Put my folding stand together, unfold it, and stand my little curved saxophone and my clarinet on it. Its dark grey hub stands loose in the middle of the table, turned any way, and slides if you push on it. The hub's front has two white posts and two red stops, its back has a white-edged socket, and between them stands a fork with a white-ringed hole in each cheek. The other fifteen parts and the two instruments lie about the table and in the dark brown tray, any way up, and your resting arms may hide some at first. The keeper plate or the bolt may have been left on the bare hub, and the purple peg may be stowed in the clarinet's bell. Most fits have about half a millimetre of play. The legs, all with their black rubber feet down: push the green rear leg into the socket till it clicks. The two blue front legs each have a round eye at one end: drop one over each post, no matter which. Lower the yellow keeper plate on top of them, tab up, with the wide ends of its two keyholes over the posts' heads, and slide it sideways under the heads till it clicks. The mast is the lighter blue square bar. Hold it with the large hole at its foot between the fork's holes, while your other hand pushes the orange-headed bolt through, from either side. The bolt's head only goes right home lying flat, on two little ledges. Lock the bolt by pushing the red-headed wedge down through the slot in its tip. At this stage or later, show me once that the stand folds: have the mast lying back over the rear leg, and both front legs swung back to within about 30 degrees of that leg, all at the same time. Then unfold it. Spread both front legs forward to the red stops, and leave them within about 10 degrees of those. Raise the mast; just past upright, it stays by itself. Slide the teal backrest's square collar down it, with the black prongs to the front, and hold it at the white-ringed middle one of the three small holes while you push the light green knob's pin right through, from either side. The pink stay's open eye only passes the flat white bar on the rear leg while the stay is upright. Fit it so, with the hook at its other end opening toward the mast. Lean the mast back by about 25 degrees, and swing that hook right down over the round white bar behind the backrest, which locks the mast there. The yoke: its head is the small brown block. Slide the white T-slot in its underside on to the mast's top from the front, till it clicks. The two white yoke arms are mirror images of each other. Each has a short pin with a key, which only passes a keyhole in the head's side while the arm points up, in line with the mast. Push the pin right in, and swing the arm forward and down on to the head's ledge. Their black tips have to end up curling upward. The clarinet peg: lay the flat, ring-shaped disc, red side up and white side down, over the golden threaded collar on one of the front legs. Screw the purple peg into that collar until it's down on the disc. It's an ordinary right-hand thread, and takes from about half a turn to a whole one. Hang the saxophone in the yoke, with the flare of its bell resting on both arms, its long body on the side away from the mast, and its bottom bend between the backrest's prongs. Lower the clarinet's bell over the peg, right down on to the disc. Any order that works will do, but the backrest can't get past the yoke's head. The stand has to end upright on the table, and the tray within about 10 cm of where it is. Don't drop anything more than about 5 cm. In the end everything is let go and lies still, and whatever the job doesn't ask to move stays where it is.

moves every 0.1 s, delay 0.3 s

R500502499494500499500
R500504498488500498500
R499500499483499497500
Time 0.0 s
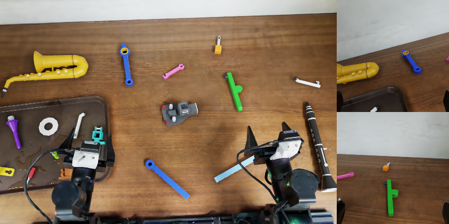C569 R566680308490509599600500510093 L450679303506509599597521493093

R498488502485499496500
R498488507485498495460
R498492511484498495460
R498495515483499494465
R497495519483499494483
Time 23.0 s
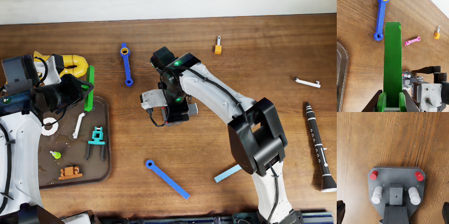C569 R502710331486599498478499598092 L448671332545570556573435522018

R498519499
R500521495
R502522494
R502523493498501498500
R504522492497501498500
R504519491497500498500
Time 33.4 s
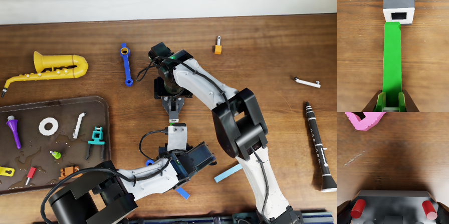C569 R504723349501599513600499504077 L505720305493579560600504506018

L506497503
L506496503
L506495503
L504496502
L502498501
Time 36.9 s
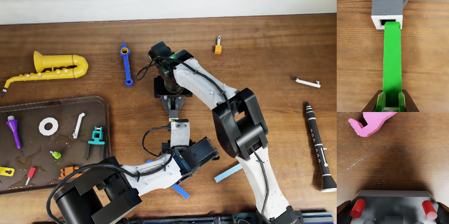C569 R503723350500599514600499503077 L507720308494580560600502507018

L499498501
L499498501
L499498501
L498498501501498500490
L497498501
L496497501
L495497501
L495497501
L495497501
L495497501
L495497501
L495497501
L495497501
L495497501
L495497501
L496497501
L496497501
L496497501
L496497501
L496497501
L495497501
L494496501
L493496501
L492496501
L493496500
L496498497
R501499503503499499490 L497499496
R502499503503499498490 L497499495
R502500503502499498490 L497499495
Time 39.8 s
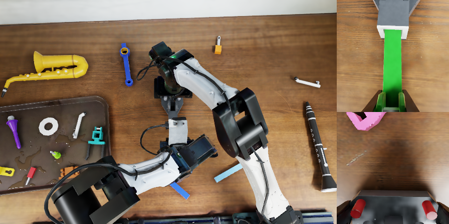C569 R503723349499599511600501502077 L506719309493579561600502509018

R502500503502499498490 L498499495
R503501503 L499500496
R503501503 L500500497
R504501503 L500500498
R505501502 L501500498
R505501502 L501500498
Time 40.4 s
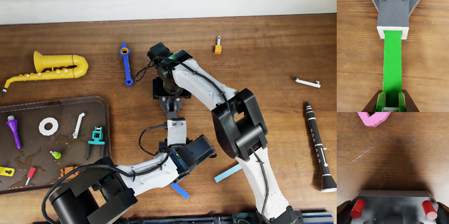C569 R502722348499599512600501504077 L505719309493579561600502509018

R505501502 L501500498
R505502502
R505502502
R504502502
R504501503
R503501503
R503501503 L498501503501501501490
R503501502 L497503508502503502490
R502501502 L497502508502503502490
R500501498 L496502510501502502490
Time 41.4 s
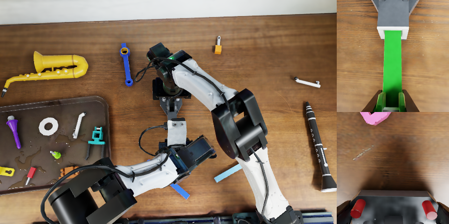C569 R502722348499599512600500505077 L505718309494579561600501509018

R497500494499501502490 L496501512502500502490
R496500491498500502490 L496501514
R495500489497500502490 L495501516503499502490
R494502487496500503490 L494501518503498502490
R493503486496500503490 L494502519503498502490
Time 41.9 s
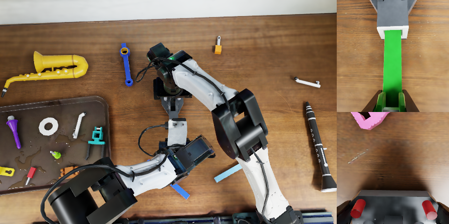C569 R503722349502599514600498505077 L506719309496578562600501505018

R493504484495500503490 L494502517503498503490
R492505483494500503490 L493502516503498503490
R491506482493499504490 L493502514503497503490
R490506482493499504490 L492502514502497504490
R490506482493499504490 L492502514502497504490
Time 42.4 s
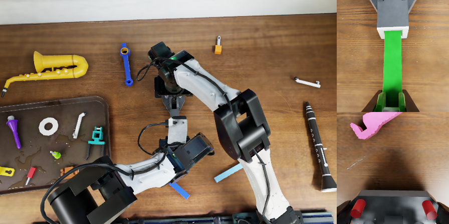C569 R504721351502598518600497504077 L506719311498578563600499504018

R490505483493499504490 L492502515503497504490
R491504484493499504490 L492501514503497503490
R492503485493499504490 L492500514503497503490
R491503484493499504490 L492500514503496503490
R491503484494499504490 L492500514503496503490
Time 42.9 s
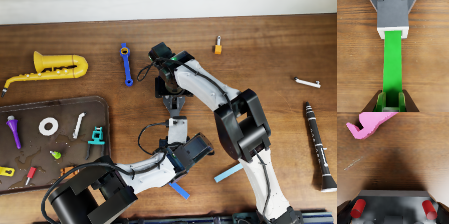C569 R505721351502598518600497503077 L506719311498578563600500503018

R491503484494499504490 L492500514503496503490
R491503484493499503490 L492500514503496503490
R490503484493499503490 L492500514503496503490
R490502485494499504490 L492500514503496503490
R490502485494499504490 L492500514503496503490
R490502484493499503490 L492499514503496503490
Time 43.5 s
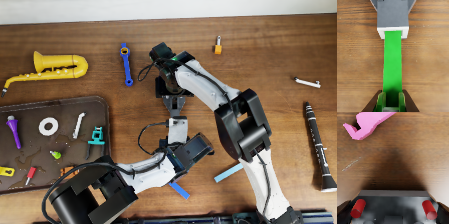C569 R505722351502598518600497503077 L506719311499578563600500503018

R492502487493499503490 L493500510503496503490
R493502490493499503490 L494500506503496503490
R494501492494498504490 L495500503503496503490
R495501494494498504490 L496500499503496503490
R494502493494498504490 L496501500502497503490
R494501497495498503490 L496501499502497502490
R495500500496498503490 L496501497502497502490
R495501501496498503490 L496502496501496502490
R496503501496498503490 L497503493500497501490
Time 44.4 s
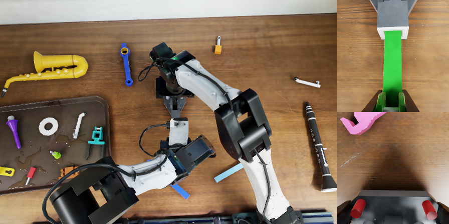C569 R505721350502599516600497503077 L507719310497577564600501503018

R495504502497498503490 L498504491
R495504503497498503490 L499504490
R495504504498498503490 L498505492
R495503506499499503490 L498505493
R497504506 L498506493
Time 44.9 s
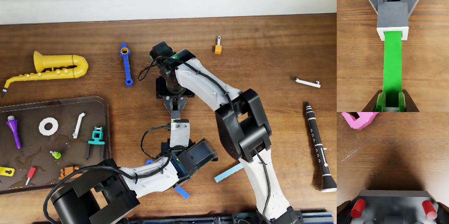C569 R505720348502599514600498503077 L507718309496575566600502504018

R499504505 L499506493497499500490
R501504505 L500506493496500499490
R502502505 L500506493497500499490
R503502505 L501506494497500499490
R503501504 L501505494
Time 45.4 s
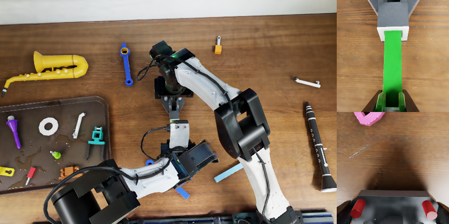C569 R504721348499599511600501505077 L506718309494574567600503506018

R504500504 L502504495
R504499504 L502504496
R503499504 L501503497
R502498503 L500503498
R501498502 L499503499
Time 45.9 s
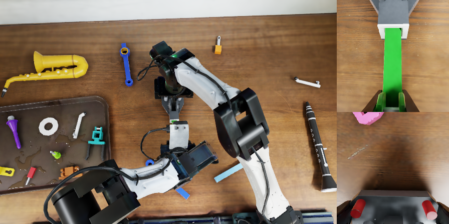C569 R504722348498599510600501505077 L506718308494575566600502507018

R501498501 L499503499
R495497496 L501503499
R485496490497498505490 L504503498497502499490
R483496489497498505490 L504503498497502499490
R484496491498498505490 L505503498497502499490
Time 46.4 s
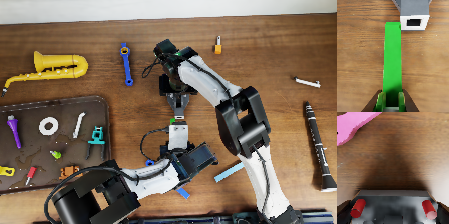C569 R509723352504599514600495503077 L505718308492574567600503508018

R485496492498499505490 L505503498497502499490
R489496494499499504490 L504503499498502499490
R494496498 L503502500
R500496500 L502501501
R502496501 L502500501
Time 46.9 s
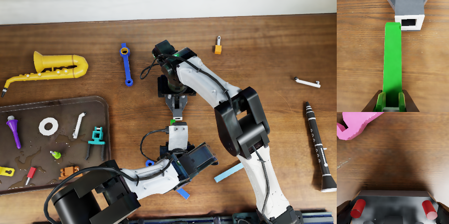C569 R506723350501599512600498505077 L505719307493575566600503508018

R502496502 L502500501
R502496501 L502500501
R502496501 L502498501499500499490
R501496501 L502497501497499499490
R501496500 L505496500495499499490
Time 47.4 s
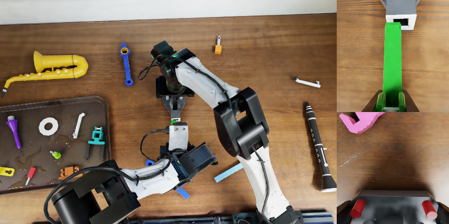C569 R505723350500599511600499505077 L506719307494576565600503507018

R501497500 L509494501495499497490
R501497500 L509494502497499496490
R501497500 L506496501498499497490
R501497500 L503497501
R500497500 L504496501
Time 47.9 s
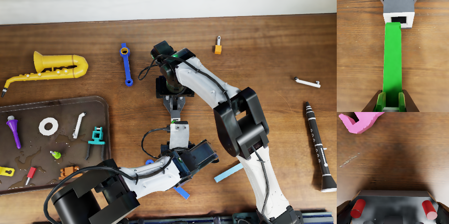C569 R505723350500599511600500505077 L506719307493579561600503506018

R500497500 L504496502
R500497500 L503496502
L503497502
L501498501
hold
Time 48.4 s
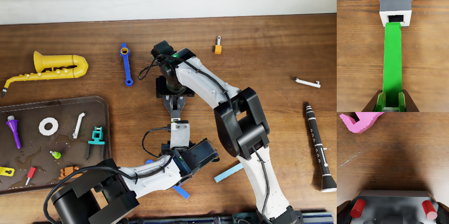C569 R505722350500599512600500505077 L507719307494580560600503506018

hold
hold
L500498500
L500496501501499499490
L501497503
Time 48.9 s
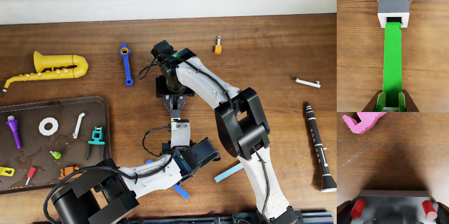C569 R505722350500599512600500505077 L507718307494580560600502507018

L501497505
L501497507501498499490
L501498507
L500499505
L499500503
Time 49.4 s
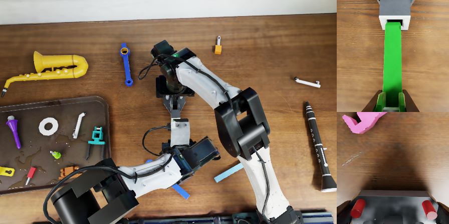C569 R505722350500599512600500505077 L507718308494580560600501508018

L499500502
L499500502
L499500502
L499500502
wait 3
L498501506502502502490
L497502511503503503490
L497502509502503503490
R501501498 L497501508502503503490
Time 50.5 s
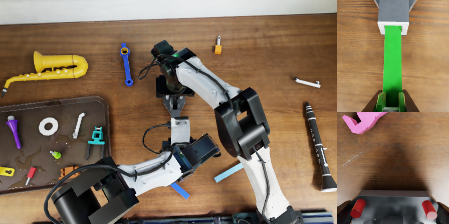C569 R505722350500599512600500505077 L508717309495580560600500509018

R501501496 L498501507502503503490
R502501493499500499490 L498501508502502502490
R501500494 L497500509503501502490
R500500493 L497500511503501502490
R500500491 L496500512503501502490
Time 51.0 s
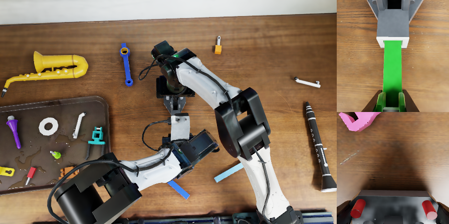C569 R505722349500599512600499504077 L508718313495578562600501508018

R499501489 L496499510503501503490
R497501488497499500490 L495499509502501503490
R496501487496498500490 L494499508502500503490
R495501487496498500490 L494498508502500503490
R495501487496498501490 L494498508502500503490
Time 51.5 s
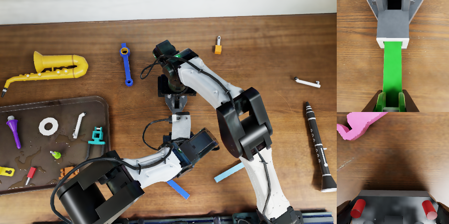C569 R506722351501599515600499503077 L508719314496578563600500507018

R495501487496498501490 L494498508502500503490
R496501488496498500490 L494499508502500502490
R497502487496499500490 L494499508502500502490
R496501488497499500490 L494499507502500502490
R495502487496498500490 L493498507502500503490
R495502486496498500490 L493499506502499503490
R495502486496498500490 L493499506502499503490
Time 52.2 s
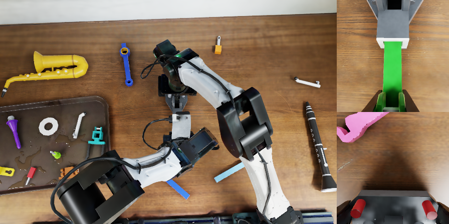C569 R507721351501599516600499502077 L509719315496577563600500506018

R495502486496498501490 L493499506502499503490
R495502486496498501490 L493499506502499503490
R495502486496498500490 L493499506502499503490
R495502486496498500490 L493498506502499503490
R495502486496498500490 L493498506502499503490
R495502486496498500490 L493499508503501503490
R495502486496498500490 L492499509505502504490
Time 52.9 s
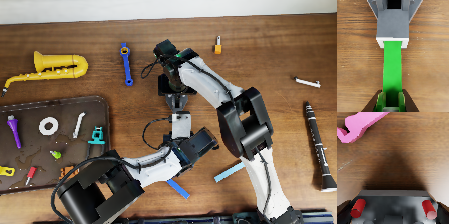C569 R507721351501599516600499502077 L509719315497577563600500506018

R494502486495498500490 L492500508504502504490
R492504483494497501490 L490500506503502505490
R490505482494497502490 L489500505503501505490
R490505482494497502490 L489500505502501505490
R490505482494497502490 L489500504502500505490
R490505482494496502490 L489500504502500505490
R490506481493496502490 L489500504502500505490
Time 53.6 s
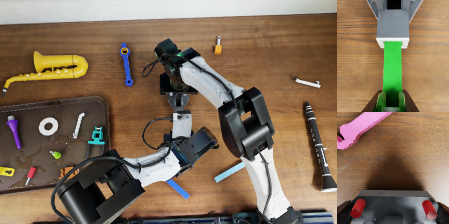C569 R508720353503598518600497501077 L509719316498576565600499504018

R490505482494496502490 L489500504502500505490
R489505482494496502490 L489500504502500505490
R490505482494496502490 L489500505502500505490
R490506481494496502490 L489500504502500505490
R489506481493496502490 L489500504502500505490
R490506481493496502490 L489500504502500504490
R490506480493496502490 L490500504502500504490
R489506479493496502490 L489500504502500505490
R490506479493496502490 L489500504502500504490
R490506479493496502490 L489500504502500504490
R490506479493496502490 L489500504502500504490
R490506479493496502490 L489500504502500504490
R490506479493496502490 L489500504502500504490
R490506479493496501490 L489500504502500504490
R490506479493496501490 L490500504502500504490
R490506479493496502490 L489500504502500504490
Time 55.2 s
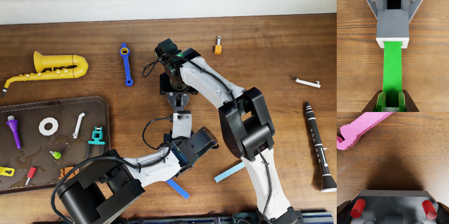C569 R508720353502598518600498500077 L509719316498576565600500503018

R489506479493496502490 L490500504502500504490
R490506479493496501490 L490500504502500504490
R490506479493496501490 L490500504502500504490
R490506479493496501490 L490500504502500504490
R490506479493496501490 L490500504502500504490
R500500500500500500490 L490500504502500504490
L490500504502499504490
L490500504502499504490
R498501497 L490500504502499504490
R499501497 L490500503502499504490
R499501496 L490500503502499504490
R499501496 L490500503502499504490
R498502496 L490501504504500504490
R498502496 L490502505505501503490
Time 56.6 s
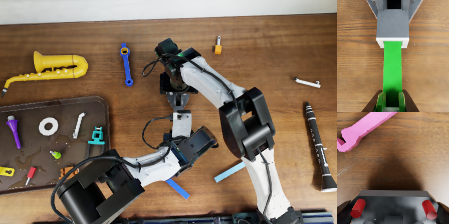C569 R508720353502598519600498500077 L509718316498576565600500503018

R498502495 L489502504505501504490
R497502495 L489501503503499504490
R496502494497498501490 L489500502503498504490
R496502494498498501490 L489500502502498504490
R496502494498498501490 L489500502502498504490
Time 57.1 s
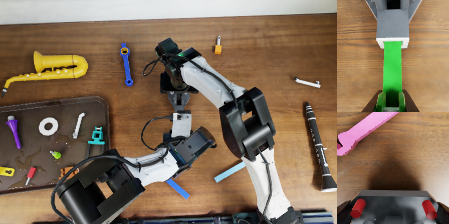C569 R509720354503598520600497499077 L509719317500574567600499500018

R497502494498498501490 L489500502503498504490
R497502494498498501490 L489500502503498504490
R497502494497498501490 L489500502502498504490
R497502494497498501490 L489500502502498503490
R497502494498498501490 L490500502502498503490
R497502494498498501490 L489500502502498503490
R497502494497498501490 L490500502502498503490
R497502494497498501490 L490500502502498503490
R497502493498498501490 L490500502502498503490
R497502491498498501490 L490500502502498503490
R497503491497498501490 L490500502502498503490
R497503491497498500490 L490500502502498503490
R497503491497498500490 L490500502502498503490
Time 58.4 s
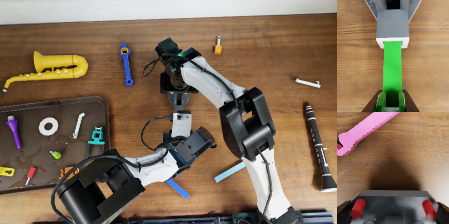C569 R509720354503598520600497499077 L509719317500574567600500500018

R497503492497498500490 L490500502502498503490
R497503492497498500490 L490500502502498503490
R497503492497498500490 L490500502502498503490
R497503492497498500490 L490500502502498503490
R497503492497498500490 L490500502502498503490
R497503492497498500490 L490500502502498503490
R497503491497498500490 L490500502502498503490
R497503492497498500490 L490500502502498503490
R497503492497498500490 L490500502502498503490
R497503492497498500490 L490500502502498503490
R498502494497498500490 L491500499502498503490
R499501496497498500490 L493500496502498503490
R498501497497498501490 L494500493502498503490
R498501497497498501490 L495500491502498503490
R498501497498498501490 L496501491502497503490
R497501499 L497501490502497502490
R498501500 L498501488501497501490
L499501488
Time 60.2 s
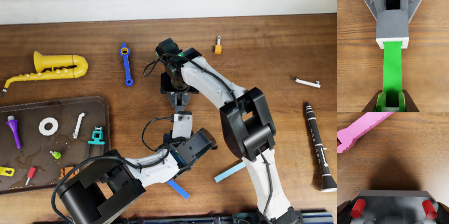C569 R509720353503598519600497499077 L509719316499574568600501499018

R499500502 L499501490
R500500503 L499501491
R501500504 L499501491
R501500504 L499501492
R501500503 L499501492
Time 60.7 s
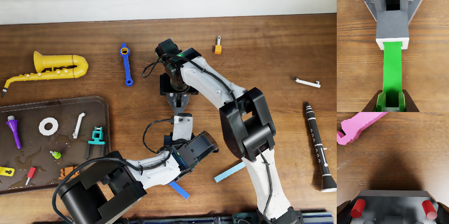C569 R508720352501599517600498501077 L509719315498573568600502501018

R501500504 L499501493
R502500504 L498501494
R503500505 L498501495
R502500505 L498501496
R502500504 L499501497
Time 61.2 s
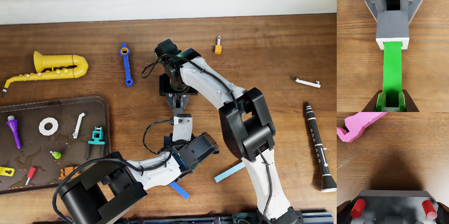C569 R508720351501599516600499502077 L509719315497573569600502503018

R503500504 L500501497
R504501504 L500501497
R504501504 L500501498
R504500504 L500501498
R504501504 L500501498
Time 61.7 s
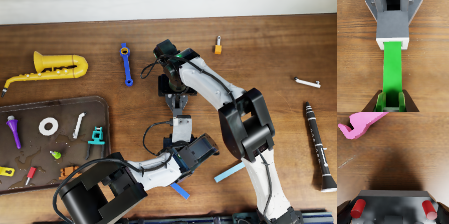C569 R507720351500599516600499503077 L508719314496572569600502504018

R503501504 L501500498
R503501504
R503501504
R503501504
R503501503
R503501503
R503501503
R503501503
R503501503
R503501503
R503501503
R503501503 L501500497
R503501503 L501500496500502500490
R503501503 L501500494
R503501503 L501500493
R503500504 L501500492499503501490
R503500505 L501500491499503501490
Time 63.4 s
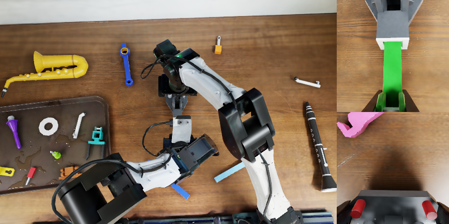C569 R507720350501599515600499502077 L508719314496572569600502504018

R504500506 L502500490499503501490
R505500507502500498490 L502500490500503501490
R505500508503500498490 L502500489500504501490
R505500509504500498490 L502500489499504501490
R505500511504500498490 L502500489499504501490
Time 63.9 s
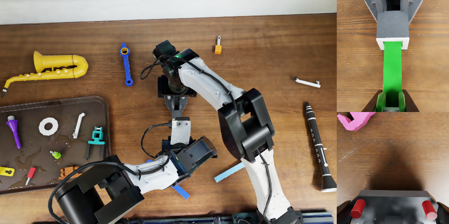C569 R506720349500599513600500502077 L508719312497572569600502503018

R506500512504501498490 L503500489499504501490
R507500513505501498490 L504500488499504501490
R507499514505500498490 L504500489499504501490
R508499515506500497490 L505499492499504501490
R508499516506500497490 L506500494499503501490
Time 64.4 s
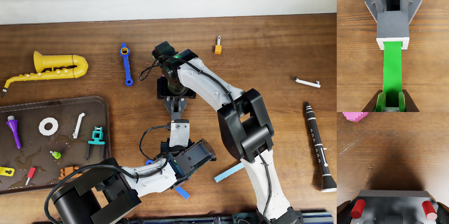C569 R506720347500599511600500502077 L507719311497572569600502502018

R508499516506500497490 L506500496
R508499516506500497490 L507499498
R508499516506500497490 L507500498
R508499516506500497490 L507499498
R508499516506500497490 L507499498
R509499516506500497490 L507500498
R508500516506500497490 L507500498
R508500516506500497490 L507500498
R508500516506500497490 L507500498
R508500516506500497490 L507500498
R508499516506500497490 L507500498
R508499516506500497490 L507500498
R508499516506500497490 L507500498
R509500516506500497490 L507500497
R508500516506500497490 L507500498
R509500515506500497490 L505497497498500500490
R508500515506500497490 L502494496497498500490
R506500509504500498490 L502495499498498499490
R505500504502500498490 L503496502499498498490
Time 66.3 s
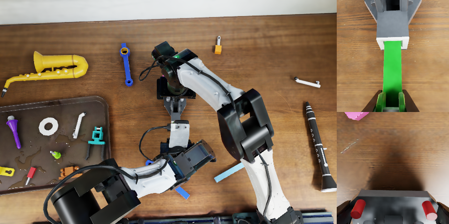C569 R506720347500599511600500502077 L506718310497572569600503501018

R504501497499499498490 L504496507501497497490
R502502492 L503496509501497497490
R500502490497499500490 L503496510501497497490
R500502487496499500490 L503496511502497497490
R500502486496498500490 L503497513502497497490
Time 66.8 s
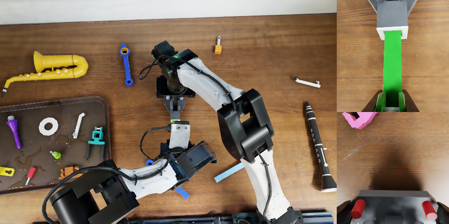C569 R505720348500599513600500501077 L506718309495574567600506500018

R500502485496498500490 L503497515502497497490
R500502483496498500490 L503497517503498497490
R499503483496498500490 L502497517503498498490
R498503482495498501490 L501497516503497499490
R496503481495498502490 L500497515503497499490
R496503481495498502490 L500496515503497499490
R496503481495498502490 L500497515503497499490
R496503481495498502490 L500497515503497499490
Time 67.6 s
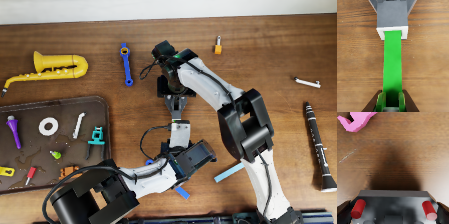C569 R506719349501599515600498501077 L507718309497574567600504500018

R496502481494498502490 L500495514503497500490
R496500482494498502490 L500493513503497500490
R496499484495498502490 L499493513504497500490
R494500485495498502490 L498493512504497500490
R493501484494497502490 L496494511504496500490
R492501484494497502490 L496494511503496500490
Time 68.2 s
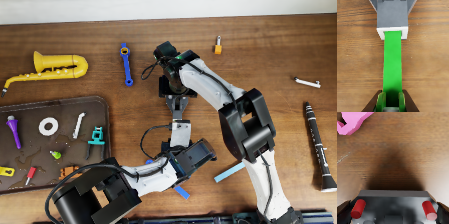C569 R508720350501599516600499499077 L508719310498575567600503499018

R492501484494497502490 L496494511503496500490
R492501484494497502490 L496494511504496500490
R492501484494497502490 L496494511504496500490
R492501484494497502490 L496494511503496500490
R492501484494497502490 L496494511503496500490
R492501484494497502490 L496494511504496500490
R492501484494497502490 L496494511504496500490
R492501484494497502490 L496494511504496500490
R494501487494497502490 L497495507503496500490
R495501490494497502490 L497496504503496500490
R497501493494497502490 L498497501504496500490
R498501496494497502490 L498497498504496500490
R496501496495497502490 L498498495503496500490
R493502496495496502490 L496500493502496500490
R493503496496496502490 L496501493502496500490
R492503497496496503490 L496502491501496500490
